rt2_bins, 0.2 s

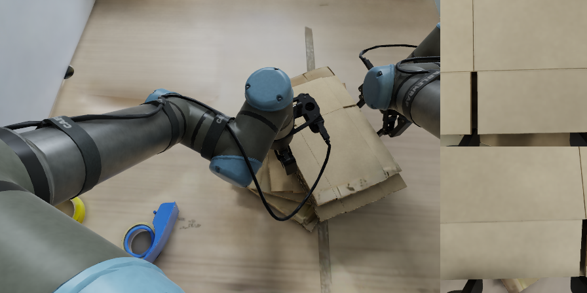R 551 -276 69, -11 23 -97, 89 45 0, 87. L 441 -61 70, 11 -23 -97, -89 -45 1, 88. Camera 91 37 796, 43 6 -90, 12 -99 -1

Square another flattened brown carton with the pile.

0 126 129 128 129 127 119 0 135 133 127 128 127 118 0
